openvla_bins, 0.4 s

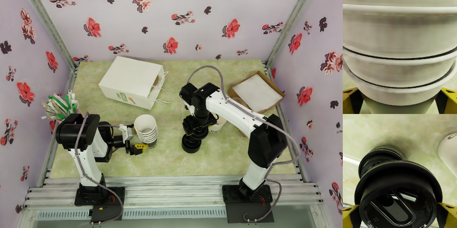R 117 64 923, 2 52 85, 92 -35 19, 74. L -121 110 978, 97 -11 20, 20 83 -53, 73. Camera 965, 0 -51 -86

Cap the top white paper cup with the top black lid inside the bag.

166 110 133 127 128 127 191 128 128 128 128 128 128 193
